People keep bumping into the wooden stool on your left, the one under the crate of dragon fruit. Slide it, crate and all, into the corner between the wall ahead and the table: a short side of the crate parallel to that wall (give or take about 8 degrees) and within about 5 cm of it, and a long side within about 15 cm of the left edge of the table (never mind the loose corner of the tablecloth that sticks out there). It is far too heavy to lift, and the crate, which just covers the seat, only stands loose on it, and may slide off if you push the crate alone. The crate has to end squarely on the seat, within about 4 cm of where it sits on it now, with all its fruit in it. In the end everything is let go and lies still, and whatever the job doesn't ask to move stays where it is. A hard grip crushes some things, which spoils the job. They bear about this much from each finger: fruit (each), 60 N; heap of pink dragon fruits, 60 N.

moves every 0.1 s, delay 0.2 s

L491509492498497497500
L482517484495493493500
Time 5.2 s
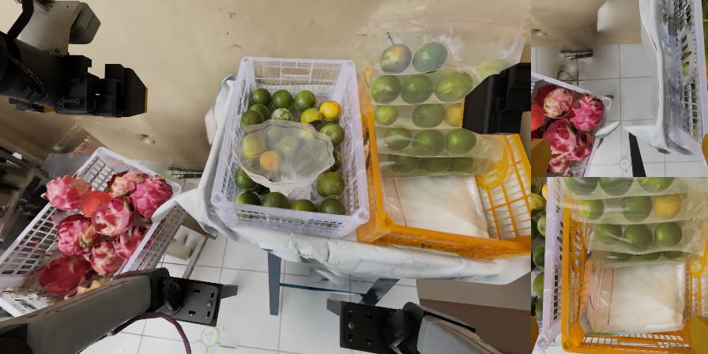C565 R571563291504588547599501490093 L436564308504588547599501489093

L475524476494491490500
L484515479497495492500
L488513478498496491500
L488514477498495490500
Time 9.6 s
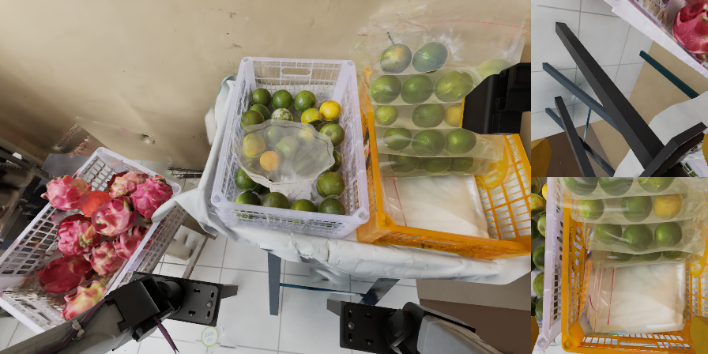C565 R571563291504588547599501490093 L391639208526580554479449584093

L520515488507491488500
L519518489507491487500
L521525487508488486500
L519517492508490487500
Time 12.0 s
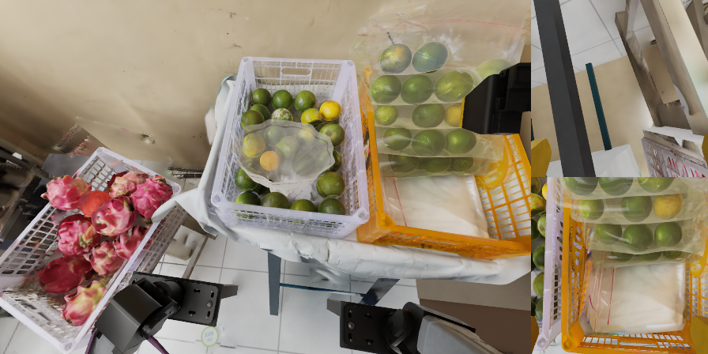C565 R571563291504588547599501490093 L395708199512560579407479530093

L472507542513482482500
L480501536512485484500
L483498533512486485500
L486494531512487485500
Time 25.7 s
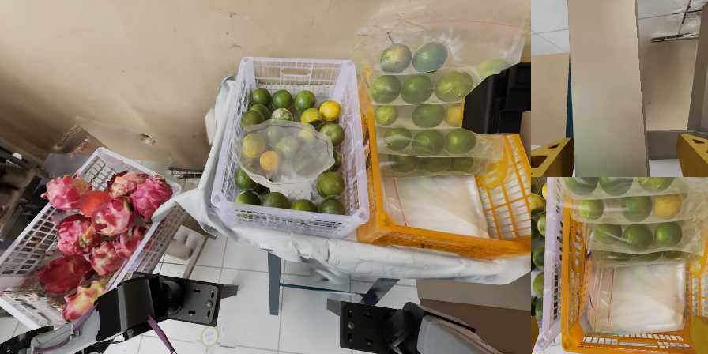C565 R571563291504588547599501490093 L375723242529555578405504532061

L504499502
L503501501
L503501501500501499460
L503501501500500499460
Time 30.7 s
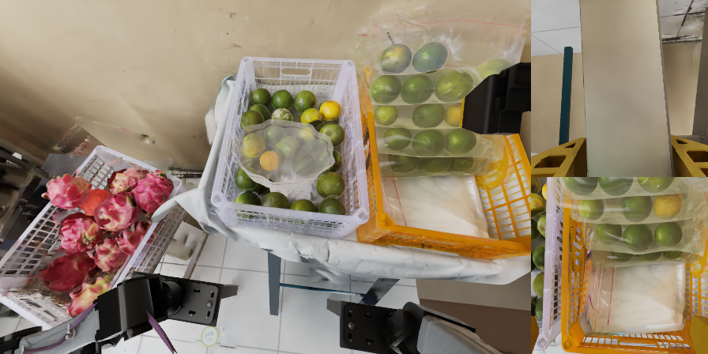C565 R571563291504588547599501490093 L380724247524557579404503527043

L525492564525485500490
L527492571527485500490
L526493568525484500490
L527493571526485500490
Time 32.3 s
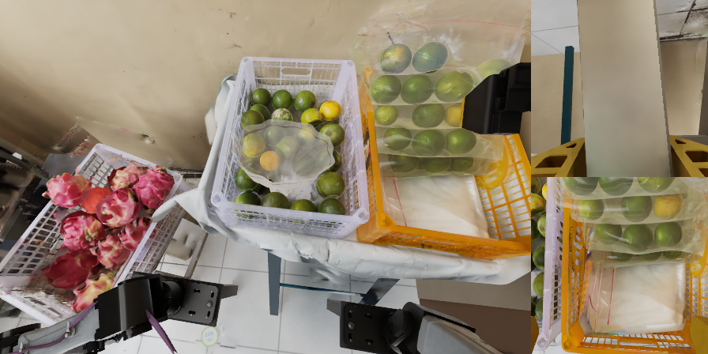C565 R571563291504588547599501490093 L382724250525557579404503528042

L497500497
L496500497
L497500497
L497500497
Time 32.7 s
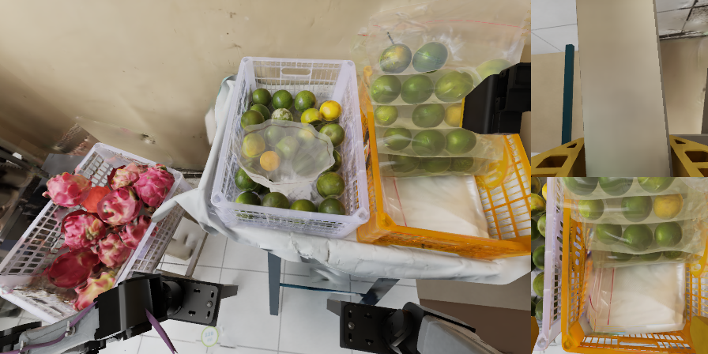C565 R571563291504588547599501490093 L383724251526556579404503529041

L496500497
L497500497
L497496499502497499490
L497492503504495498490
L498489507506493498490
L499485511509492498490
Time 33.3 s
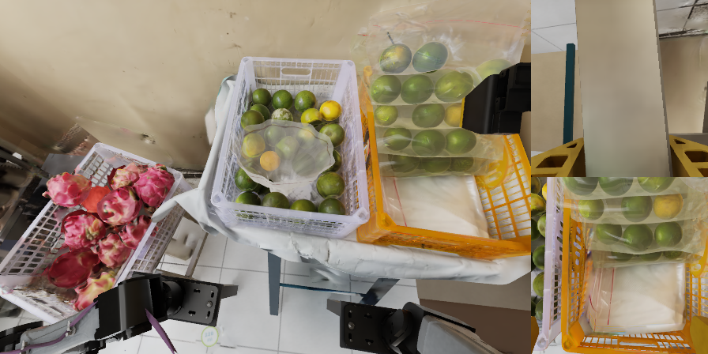C565 R571563291504588547599501490093 L383724251526555579405503530041

L500482514511490497490
L499480518513488497490
L500478524515486497490
L501476529517484496490
L502474533520482496490
L503472538522481496490
L506472540522480496490
L508472542522480496490
L510472542523481497490
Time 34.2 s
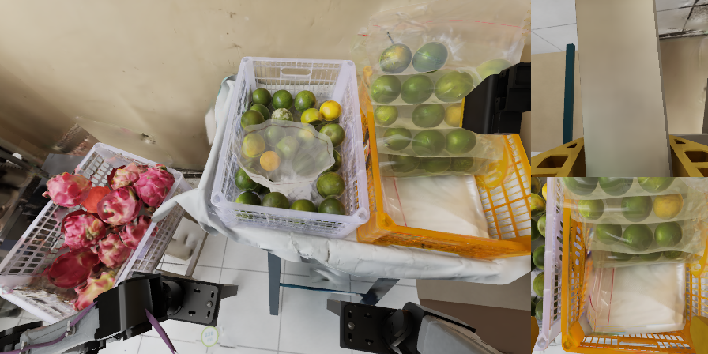C565 R571563291504588547599501490093 L383724251526556579404503529041

L511473543523482498490
L513474545524483499490
L514474546523483500490
L514472547524484501490
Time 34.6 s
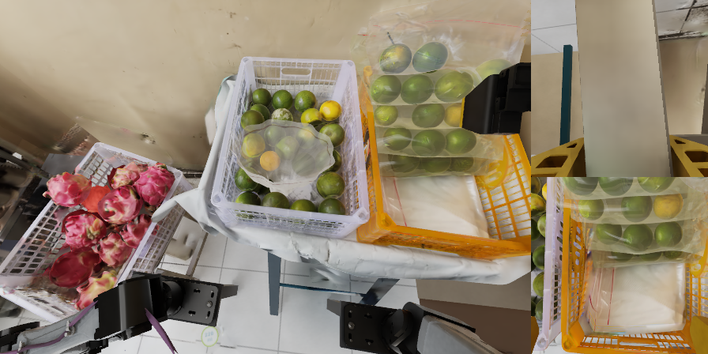C565 R571563291504588547599501490093 L384724251524556579404502527041

L516474548524485502490
L516473549524486503490
L517475549523486504490
L516476550523487504490
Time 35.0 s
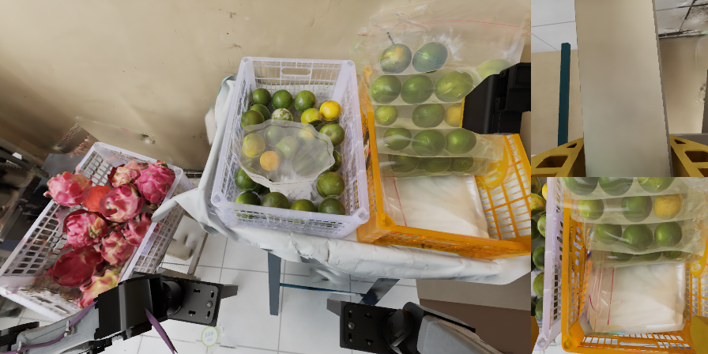C565 R571563291504588547599501490093 L386724253522556580403502525041

L517475553524488503490
L516477552523487503490
L515477550522488503490
L517476553523489503490
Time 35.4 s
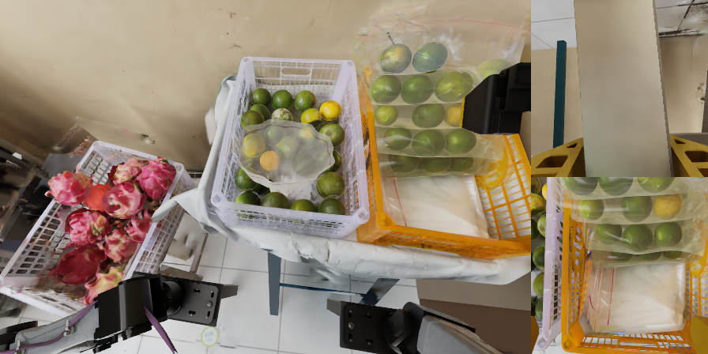C565 R571563291504588547599501490093 L388724255520555581403502522041

L516477552522488503490
L515477555523489503490
L517478554522488503490
L517475551523489503490
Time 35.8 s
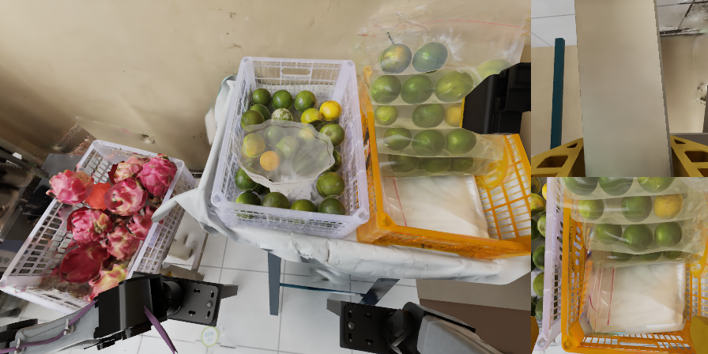C565 R571563291504588547599501490093 L390724257519555581402503521041

L517477549522488503490
L521475557523487502490
L520478555522486503490
L521476558524487502490
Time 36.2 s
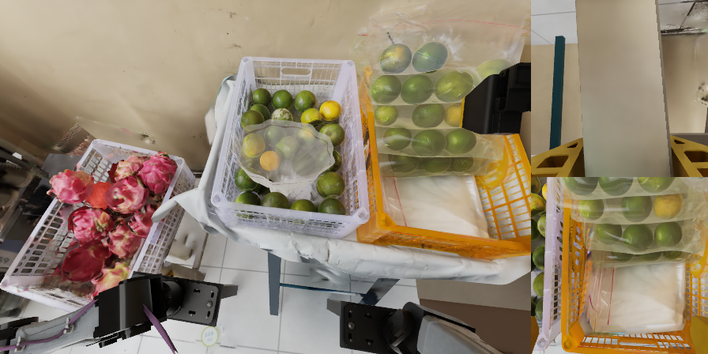C565 R571563291504588547599501490093 L391724258519555582402504520041

L519479555522486503490
L523476561524486502490
L521479556522485502490
L523478564523484503490
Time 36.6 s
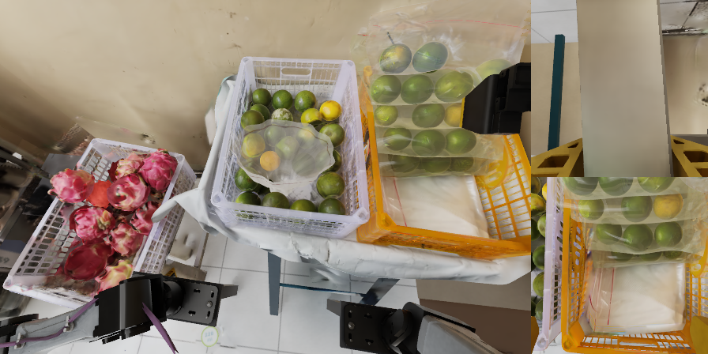C565 R571563291504588547599501490093 L393724260520554582402505520040

L522479560523483503490
L520477556525486502490
L517479552523486503490
L500500500500500500490
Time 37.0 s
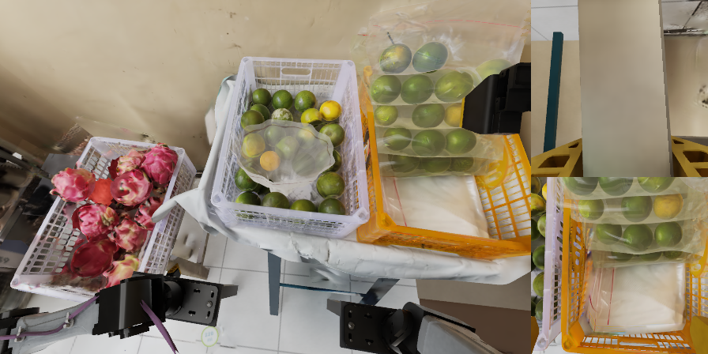C565 R571563291504588547599501490093 L396724264518555582402506517039

L500500500500500500490
L503498504
L499500503
L499500501
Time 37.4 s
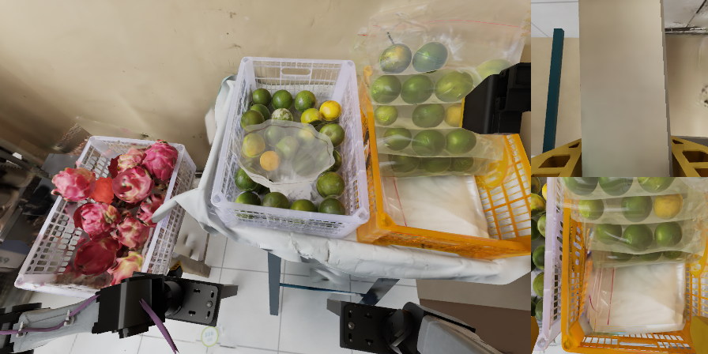C565 R571563291504588547599501490093 L397724265518554582402507517039

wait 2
L497499487500499501540
L494497472500499501540
L494497469500500501540
L488495465500500502517
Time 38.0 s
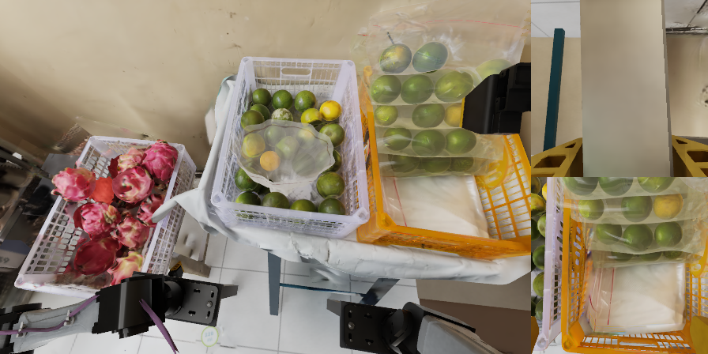C565 R571563291504588547599501490093 L397724264519554582402508517059

L483493467501502503513
L486492475501502502506
L479491480502499504500
L470491483502497506500
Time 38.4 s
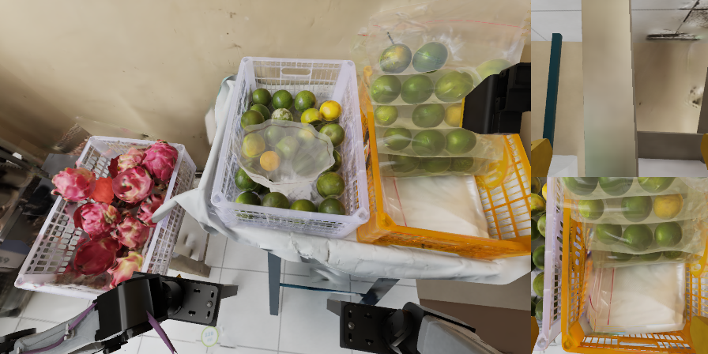C565 R571563291504588547599501490093 L392723254516555582401507515092

L468491487502496507500
L458491488502493509500
L450490490503489511500
L451490491503489510500
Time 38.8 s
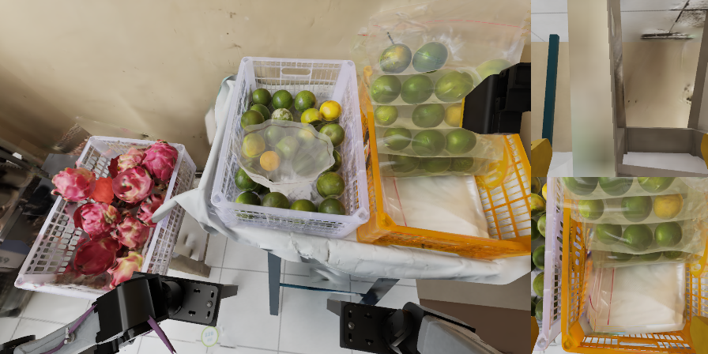C565 R571563291504588547599501490093 L387722250515554583401505514092

L445489491503488511500
L439489491503487512500
L442489492502488512500
L438489493502487514500
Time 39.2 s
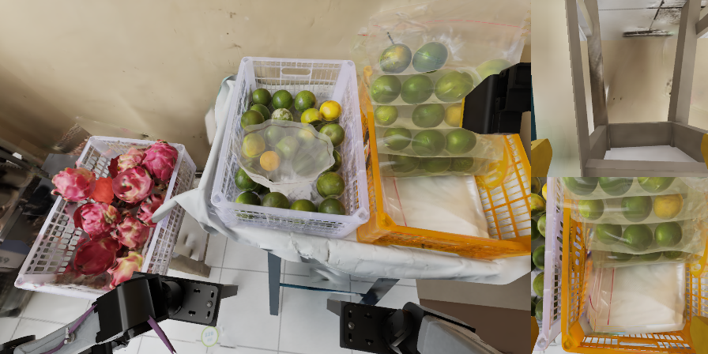C565 R571563291504588547599501490093 L378722248506552585400500507092

L433489493501487515500
L433490491500488516500
L426489490500488518500
L422487490500487519500
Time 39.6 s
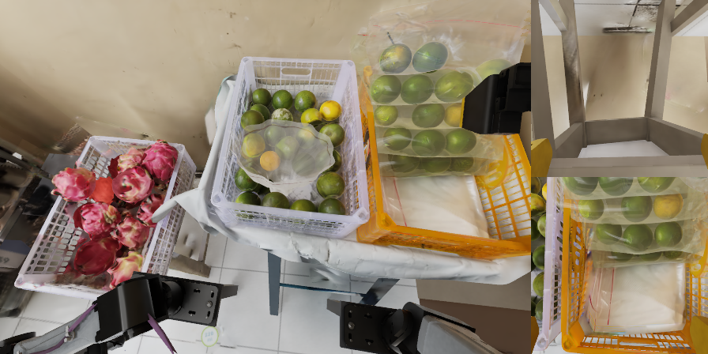C565 R571563291504588547599501490093 L370722249497550587400499497092

L427486491500488519500
L425485492500490519500
L421483493500491519500
L430482492500493518500
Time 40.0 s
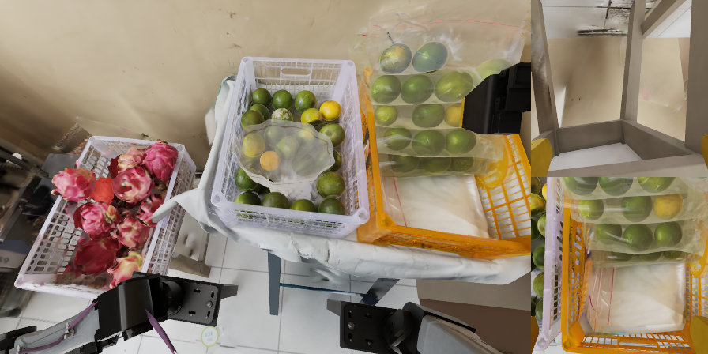C565 R571563291504588547599501490093 L358723249487550586401494488092

L441482493500494517500
L444483500501495514500
L437484505501496513500
L437484507501498514500
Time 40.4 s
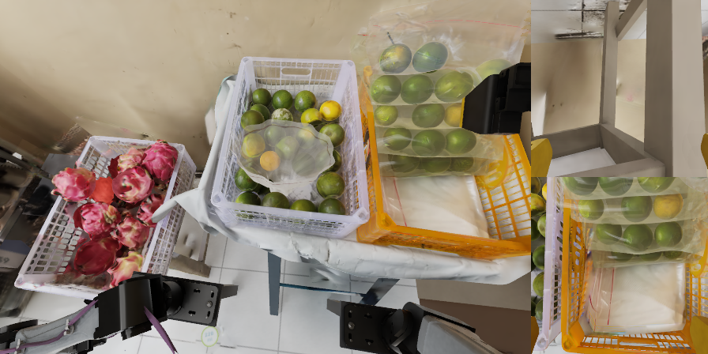C565 R571563291504588547599501490093 L347722249480550584402489483092

L449487518501504513500
L469493524503508510500
L483497526503510507500
L493497527504509505500
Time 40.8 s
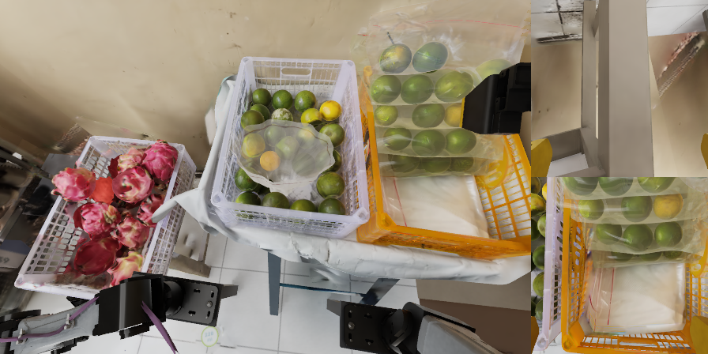C565 R571563291504588547599501490093 L332720252478550584403482485092

L497495523504508505500
L495493519504506506500
L491492515504505508500
L490492513503505509500
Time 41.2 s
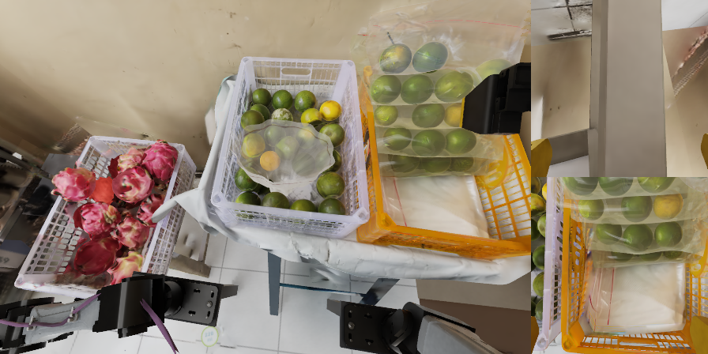C565 R571563291504588547599501490093 L332721260487550585401484494092

L489492512503504509500
L489493512503504509500
L489493512504504509500
L488493511504504509500
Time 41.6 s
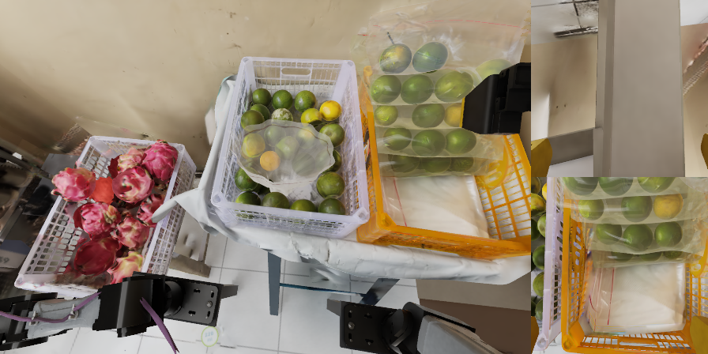C565 R571563291504588547599501490093 L333721264490550586401485498092

L488493508504503509500
L489492506504502509500
L489492504504501509500
L488492503503501509500
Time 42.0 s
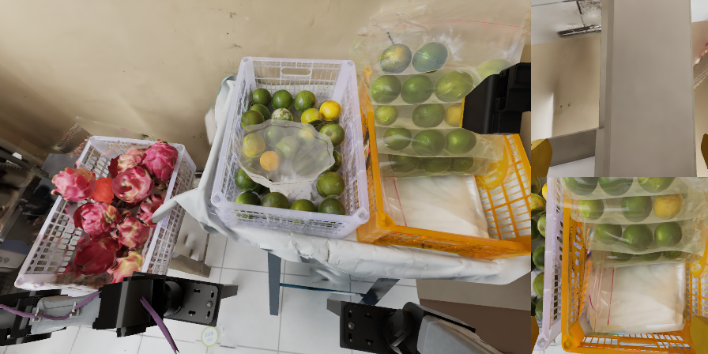C565 R571563291504588547599501490093 L333721266493550586401485501092

L488492503503501509500
L488492503504501509500
L489493503503501508500
L489494502502500508500
